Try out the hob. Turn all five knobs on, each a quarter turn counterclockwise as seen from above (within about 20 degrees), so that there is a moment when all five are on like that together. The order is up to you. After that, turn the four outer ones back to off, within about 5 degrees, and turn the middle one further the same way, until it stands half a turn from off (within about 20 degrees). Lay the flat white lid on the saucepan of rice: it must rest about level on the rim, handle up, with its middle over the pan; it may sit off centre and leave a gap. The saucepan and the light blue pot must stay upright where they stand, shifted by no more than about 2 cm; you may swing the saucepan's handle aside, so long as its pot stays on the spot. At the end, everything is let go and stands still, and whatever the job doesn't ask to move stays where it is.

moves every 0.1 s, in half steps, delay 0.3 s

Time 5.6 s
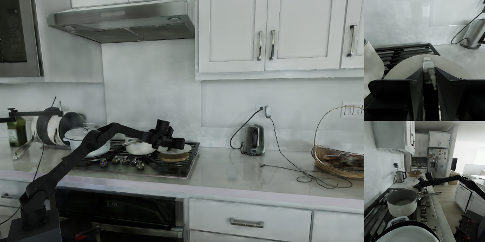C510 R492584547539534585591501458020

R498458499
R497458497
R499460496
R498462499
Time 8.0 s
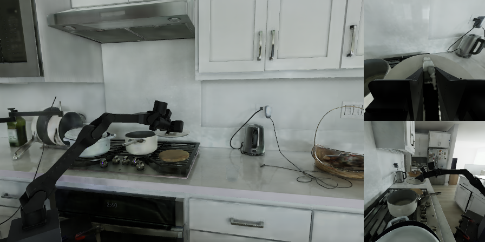C510 R490560544539533586591501458020

R434504562499500502490
R367506610
R315506633
R296506624
R318502593
R382500552
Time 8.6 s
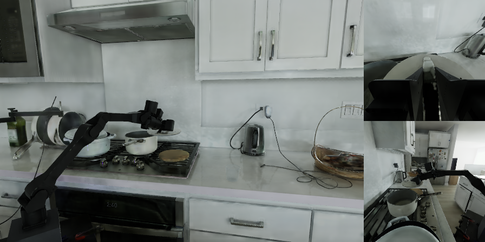C510 R468562562538535586591500459020

R455500519
hold
R506496498
hold
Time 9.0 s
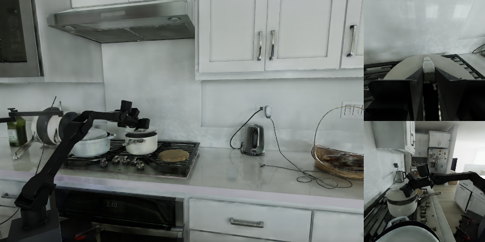C510 R441562575538535586592500460020

hold
hold
hold
hold
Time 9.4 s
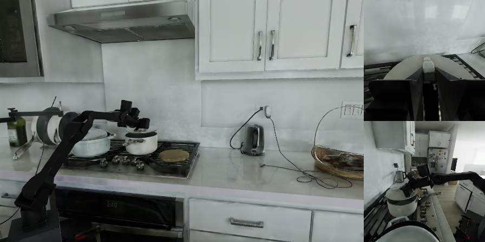C510 R442562575539534586591500459020

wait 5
R500510500
R500520500
R500528500
R500526500
R500522500
R500520500
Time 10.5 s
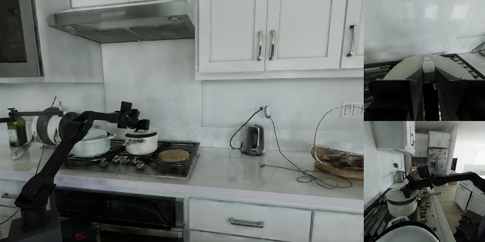C510 R442565575539535585591500459020

R500512500
R500506500
R500504500500500500537
R499506498500500500537
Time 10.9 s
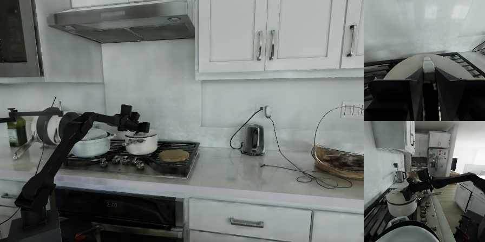C510 R442568575539533586591500459019

R499504498500500500533
R500506500498500501512
R499494496
R496482493
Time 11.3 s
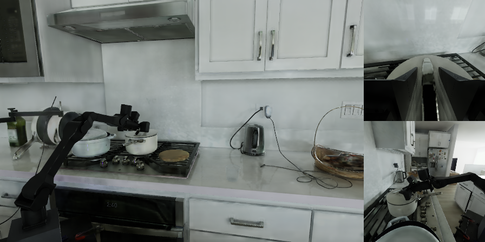C510 R442566575539532586591500459059

R495474491
R495472491
R495474489
R495474489
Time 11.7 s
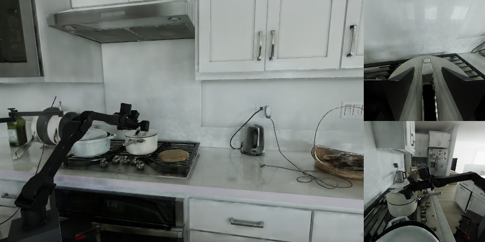C510 R441563574539533586591500459057

R492476488
R492476488
R494476487
R496486493
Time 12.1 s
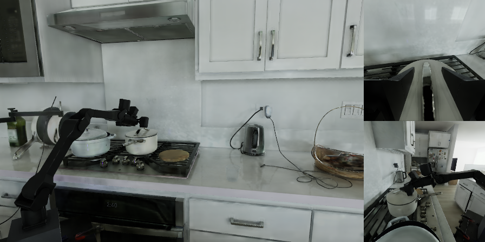C510 R441558572539533586591500459057

R497496497
hold
hold
hold
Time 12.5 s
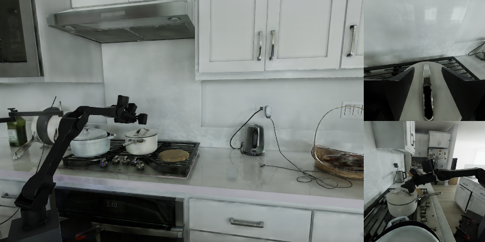C510 R440554570539533586591500459057

R499506490494502500500
R493516460479504493500
R485528419459506489500
R478538377443506481500
R470544342429504478500
R465548317423500476500
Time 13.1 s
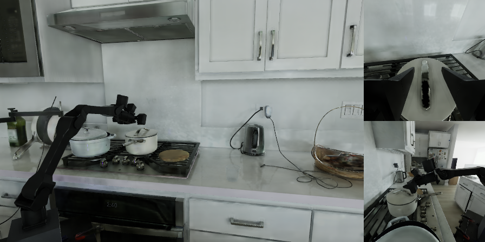C510 R438557562542542580590491457057

R463544309423494478500
R466540321430492480500
R473530354444490485500
R482518407464494491500
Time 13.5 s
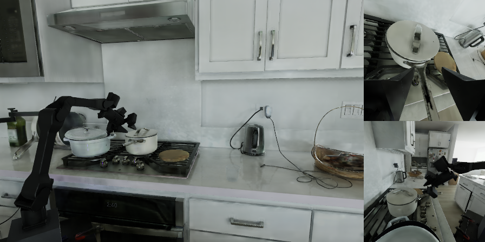C510 R431564527551569552586458472057

R493506460486498496500
R498502492
hold
hold
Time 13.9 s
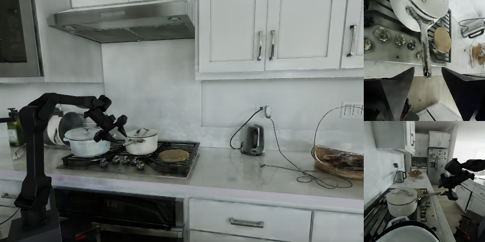C510 R428567506554577534584446489057

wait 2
R505510503498498501495
R512520507498500501495
R513520509
R513520509
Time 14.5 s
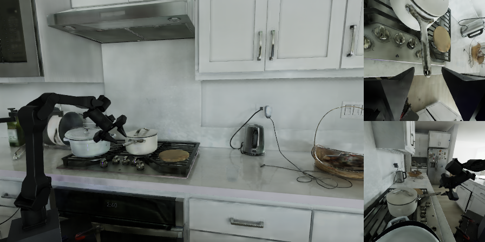C510 R428568507554577534584446489053

R513522509
R512520507
R510520507
R513522509
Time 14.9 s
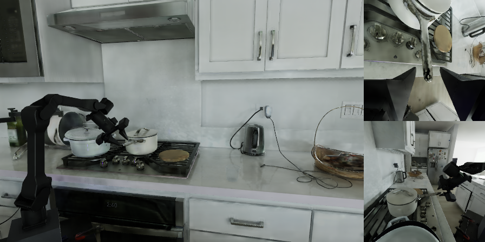C510 R431572508554577534584446488050

R508516506500498500460
R503506503500498500460
R500500500500500500462
R500498500502500499476
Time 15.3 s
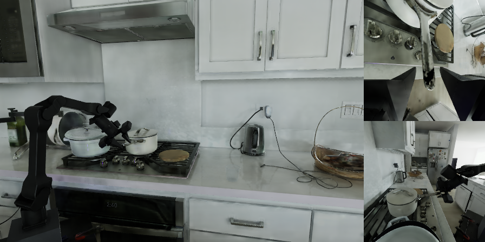C510 R433576510554577534584446489037

R511500501502490499477
R523502500500480500477
R520502498500484500490
R516502499500486500490
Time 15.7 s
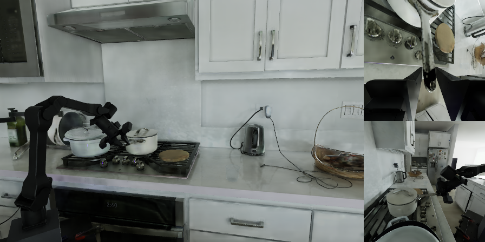C510 R433577509553577535584446491023

R521500500500486500490
R529502500500482500490
R530500502500484500490
R530500502500486500490
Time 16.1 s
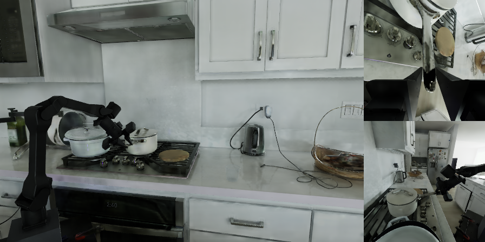C510 R438577509549577541584446501023

R530500502500486500490
R523500502500488500490
R523500502502490499490
R526500503502488499490
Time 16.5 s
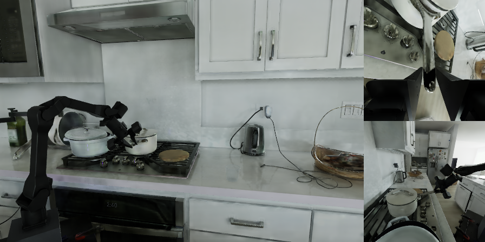C510 R444577509543577547584446511023

R530500504500486500490
R528500504500488500490
R527500507500488500490
R529500508500488500490
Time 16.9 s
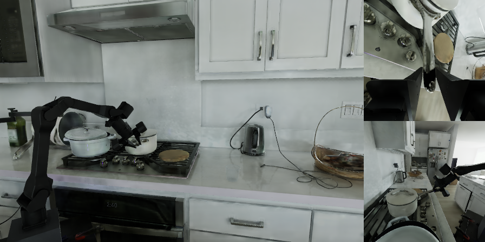C510 R449577510539577550583446517023

R531500508500488500490
R528502504500488500490
R527500507500488500490
R527500509500488500490
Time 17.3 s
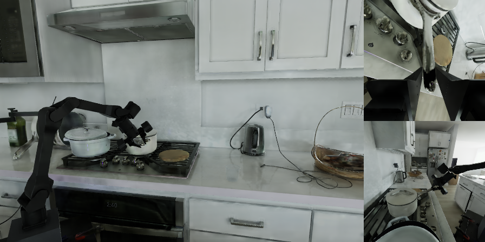C510 R454577511535577553581446524023

R527502509500488500490
R524502506500490500490
R525502507500490500490
R527500509500488500490
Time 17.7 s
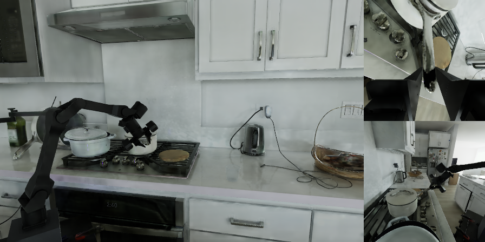C510 R460577513530577556578446531023

R528502511500486500490
R526502511500488500490
R524502510500490500490
R519502507500492500490
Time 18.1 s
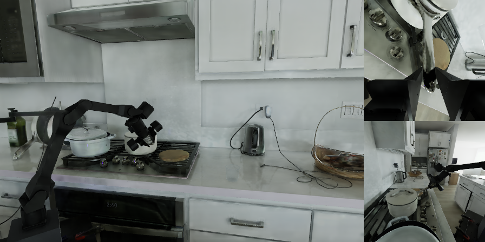C510 R465577515524577560575446539022

R509502504
R504502501
R502502499501502502528
R501502498499502502528
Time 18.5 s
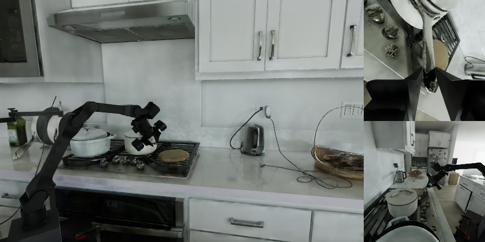C510 R468577516521576561573446542022

R499498496500500500526
R498492492500500500505
R495486489
R493478483
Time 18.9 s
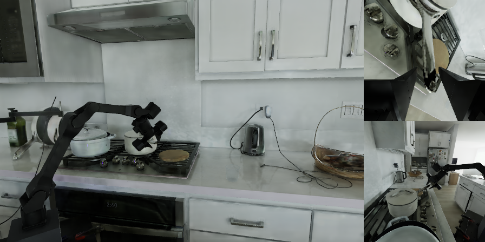C510 R468577515522577560574447541053

R493476481
R493476481
R491478484
R491478482
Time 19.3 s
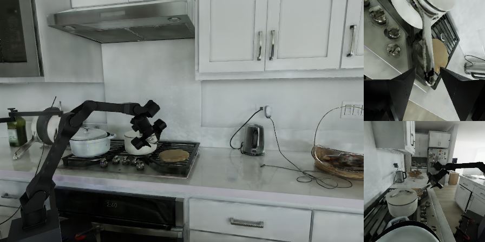C510 R467573512522577560574447541050

R495486489
R497494497
hold
hold
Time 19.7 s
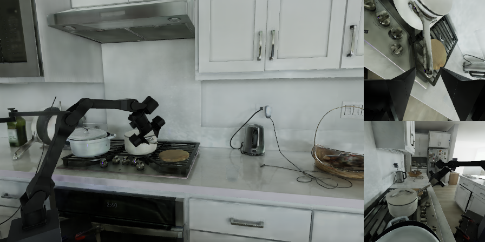C510 R466569509522577560574447541050

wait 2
R496502501
R488506510501502502500
R476510519502506506500
R463514525503508510500
R451518533503512512500
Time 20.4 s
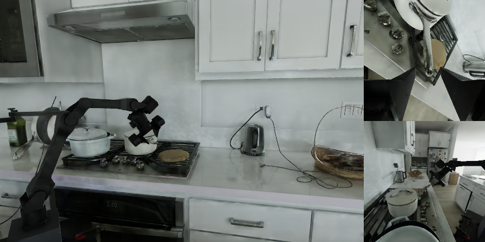C510 R465570510521577560574447541050

R440522538502514516500
R427524542503516518500
R418528540505518519500
R411532538505520519500
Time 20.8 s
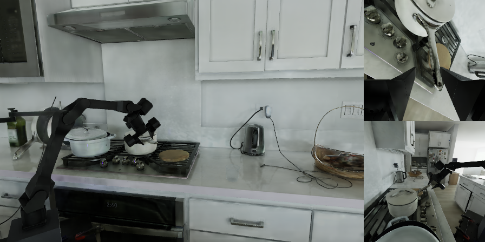C510 R456574517520578560581453534050

R404534535505520519500
R399532533506522521500
R396534528506522521500
R393534520506522521500
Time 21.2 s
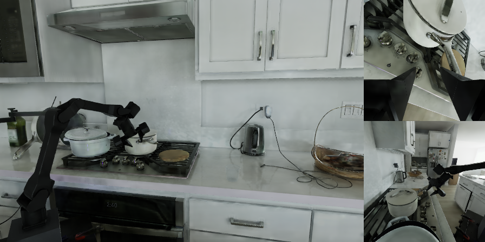C510 R438580524518578560590463522050

R394534513506522521500
R396534507506522521500
R400532499508522521500
R407530495508522521500
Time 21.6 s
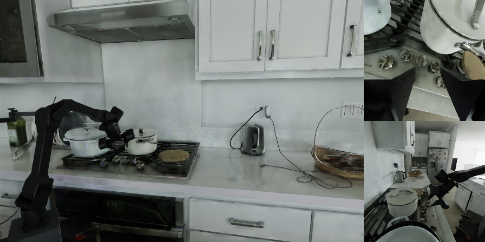C510 R416586529516579560597476506050

R414528491507520519500
R424524488507518517500
R434520486506516515500
R444518485504514513500
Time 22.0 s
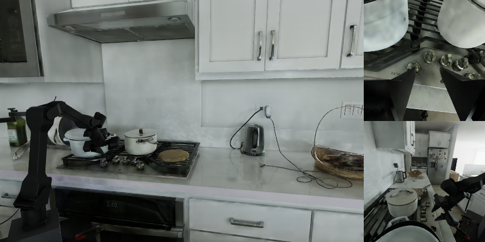C510 R396592528514578561599489491050

R455514488503510512500
R468510490505508509500
R484504494504506505500
R493502498
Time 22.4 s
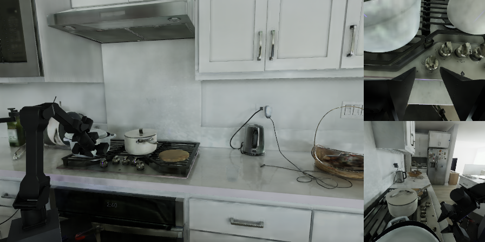C510 R384596526513577562598499481050

hold
hold
hold
hold
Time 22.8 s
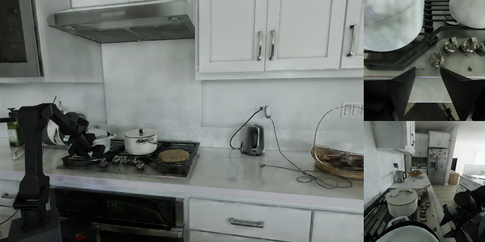C510 R382597525513576563598501479050

R500508508500500500495
R499516517500498500495
R500520521500498500490
R500520521500500500490
R502520516500500500495
R507522509500500500491
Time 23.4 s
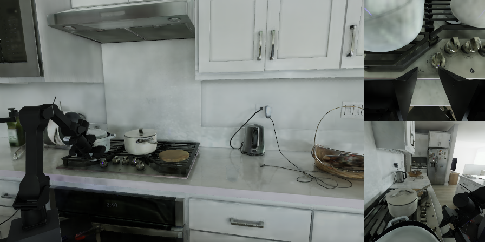C510 R382599527513576563598501479042

R515516502500500500490
R522510496500500500490
R524502495500500500505
R522502496500500500494
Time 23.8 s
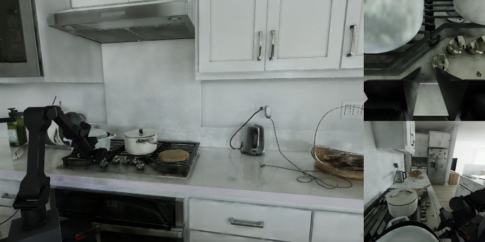C510 R384604529513576563598501479019

R518498497500500500506
R520500496
R524500497
R524498497
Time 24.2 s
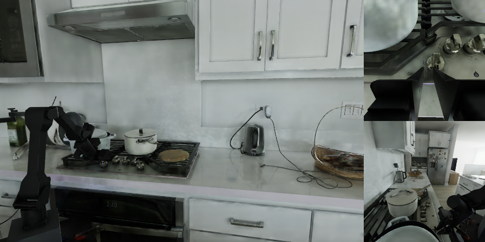C510 R386604529511577563598502480017

R523498500
R522498504
R516500504
R510498506
